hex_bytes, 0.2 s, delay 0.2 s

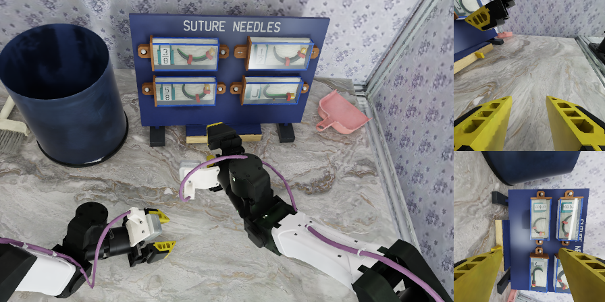R 38 664 412, -41 29 87, -5 -96 29, 81. L -48 785 252, 89 33 31, 33 0 -94, 47. Camera 841, 9 85 51, 99 -11 0

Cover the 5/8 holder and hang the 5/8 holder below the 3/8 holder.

7FA7FD8028008008002418008008008008008007FF
